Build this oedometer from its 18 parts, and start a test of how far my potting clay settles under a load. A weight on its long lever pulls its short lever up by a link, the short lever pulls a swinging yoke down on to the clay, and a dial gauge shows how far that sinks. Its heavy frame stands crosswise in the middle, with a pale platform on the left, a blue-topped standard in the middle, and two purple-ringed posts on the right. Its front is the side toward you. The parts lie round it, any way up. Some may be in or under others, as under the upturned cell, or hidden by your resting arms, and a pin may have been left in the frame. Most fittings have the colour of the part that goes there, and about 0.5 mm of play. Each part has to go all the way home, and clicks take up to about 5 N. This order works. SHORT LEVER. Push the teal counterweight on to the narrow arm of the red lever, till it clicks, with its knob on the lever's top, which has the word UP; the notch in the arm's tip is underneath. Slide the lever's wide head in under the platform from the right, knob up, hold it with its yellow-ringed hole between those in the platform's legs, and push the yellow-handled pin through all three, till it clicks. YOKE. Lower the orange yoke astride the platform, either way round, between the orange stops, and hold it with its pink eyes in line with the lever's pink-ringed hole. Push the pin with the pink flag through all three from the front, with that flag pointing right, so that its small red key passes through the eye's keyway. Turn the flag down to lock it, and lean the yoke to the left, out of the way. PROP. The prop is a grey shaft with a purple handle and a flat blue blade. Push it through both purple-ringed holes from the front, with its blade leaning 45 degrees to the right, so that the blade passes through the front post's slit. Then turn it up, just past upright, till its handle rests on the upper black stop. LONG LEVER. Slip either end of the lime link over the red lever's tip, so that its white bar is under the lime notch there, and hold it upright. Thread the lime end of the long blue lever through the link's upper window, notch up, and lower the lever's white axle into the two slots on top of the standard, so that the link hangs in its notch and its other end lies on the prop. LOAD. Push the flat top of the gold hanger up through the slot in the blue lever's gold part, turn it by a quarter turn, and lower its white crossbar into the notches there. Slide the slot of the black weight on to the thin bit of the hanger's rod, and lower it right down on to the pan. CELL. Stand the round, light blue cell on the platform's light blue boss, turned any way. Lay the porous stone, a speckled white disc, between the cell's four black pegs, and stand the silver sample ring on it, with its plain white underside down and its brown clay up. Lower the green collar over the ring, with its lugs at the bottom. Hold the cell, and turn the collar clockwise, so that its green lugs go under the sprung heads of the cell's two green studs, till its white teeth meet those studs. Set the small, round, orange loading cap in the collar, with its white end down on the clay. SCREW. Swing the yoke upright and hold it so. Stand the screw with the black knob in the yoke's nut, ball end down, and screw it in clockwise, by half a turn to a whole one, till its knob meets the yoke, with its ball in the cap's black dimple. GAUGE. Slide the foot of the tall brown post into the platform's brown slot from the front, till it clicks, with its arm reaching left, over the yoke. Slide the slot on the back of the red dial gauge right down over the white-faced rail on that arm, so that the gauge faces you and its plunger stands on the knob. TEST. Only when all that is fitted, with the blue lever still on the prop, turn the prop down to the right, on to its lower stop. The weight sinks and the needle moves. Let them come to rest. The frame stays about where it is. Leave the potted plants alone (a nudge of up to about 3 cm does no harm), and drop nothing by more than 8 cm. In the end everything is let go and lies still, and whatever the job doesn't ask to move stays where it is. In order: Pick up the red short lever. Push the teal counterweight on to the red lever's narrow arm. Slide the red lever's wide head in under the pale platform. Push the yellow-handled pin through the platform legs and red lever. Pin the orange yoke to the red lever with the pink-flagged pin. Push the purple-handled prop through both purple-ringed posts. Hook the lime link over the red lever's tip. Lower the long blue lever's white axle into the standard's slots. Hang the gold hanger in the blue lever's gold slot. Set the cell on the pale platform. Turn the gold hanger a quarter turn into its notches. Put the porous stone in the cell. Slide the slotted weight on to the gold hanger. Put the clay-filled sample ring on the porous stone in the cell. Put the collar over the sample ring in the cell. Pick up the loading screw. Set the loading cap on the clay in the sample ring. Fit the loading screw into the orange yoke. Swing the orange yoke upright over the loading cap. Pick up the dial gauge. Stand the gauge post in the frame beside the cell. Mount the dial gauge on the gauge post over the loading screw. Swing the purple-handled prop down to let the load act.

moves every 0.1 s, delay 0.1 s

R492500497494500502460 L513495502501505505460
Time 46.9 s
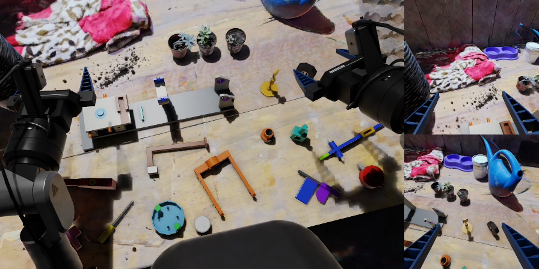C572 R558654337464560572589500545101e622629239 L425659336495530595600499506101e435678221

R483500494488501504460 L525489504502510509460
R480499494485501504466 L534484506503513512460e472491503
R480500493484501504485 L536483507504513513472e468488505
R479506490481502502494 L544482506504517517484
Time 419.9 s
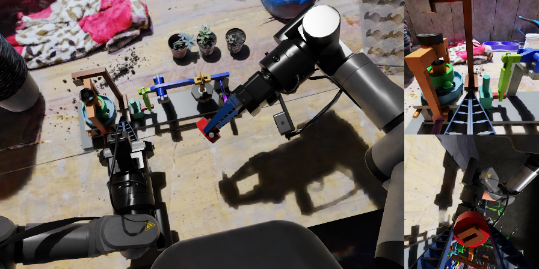C572 R502665303425535444478407471054e583632284 L451691320478513597597500522000e408650243

R500500500510500502490 L520494490481506501540e491491499
R500500499506500501490 L523484497478508502540
L526479499478511504538
L527473498480515506524
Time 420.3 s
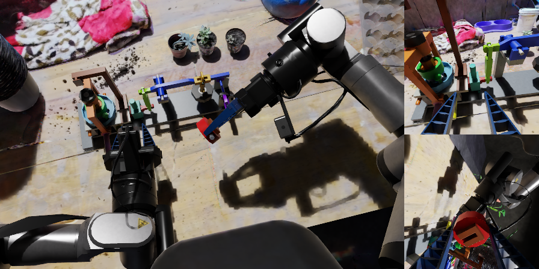C572 R502665303424539448480410462054e587632283 L459689315485539591599509512051e405644244

L525470496481517508511
L523468494483518509500
L524466493485519509500
L524466490487521509500
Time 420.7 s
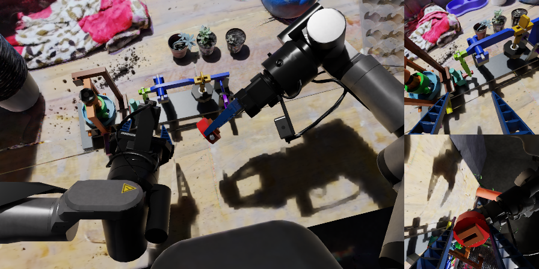C572 R502665303424539448480410462054e587631283 L468679312500563577596521483068e404627251

L525464488488522508500
L527463485491523505500
L530461482493525502500
L528465480496524499500
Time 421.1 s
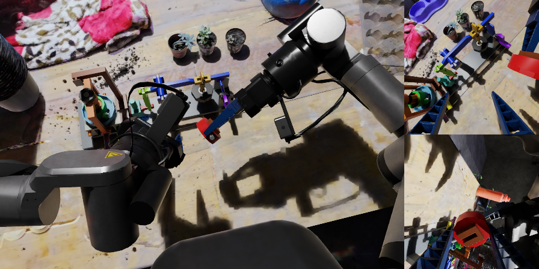C572 R502665303424539448480410462054e587631283 L480666305517577562582524448068e404611253

Re499495502 L527469481499521496500
Re499495502 L525482487500514496500
L525492492500509497500
L526500495499507499500
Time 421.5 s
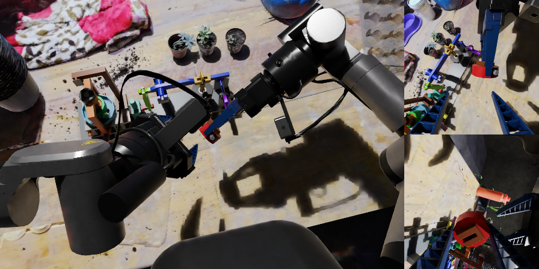C572 R502665303424539448480410462054e588631283 L490656299535577554567520428068e403606252

L526502497499506499500
L515503498500503499500
L505501499
L501501498
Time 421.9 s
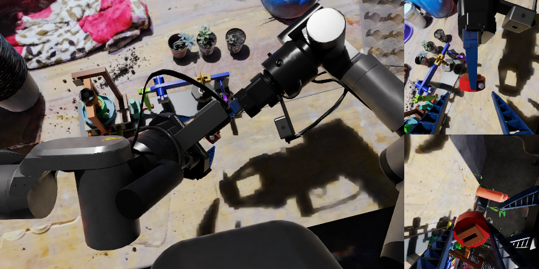C572 R502665303424539448480410462054e588630283 L498656299539576552563519424068e407607256

L501502498
L501502498
L500502498
hold
hold
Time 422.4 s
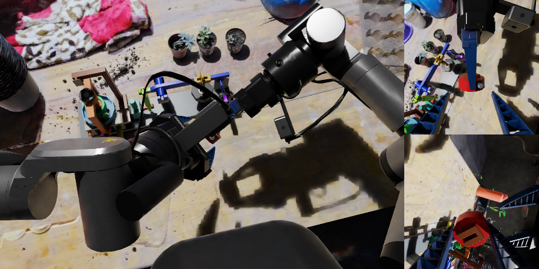C572 R502665303424539448480410462054e588630283 L498656298539576551562519424068e407607256

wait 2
L504507504499501501500
L508514509
L506511507
L504510506
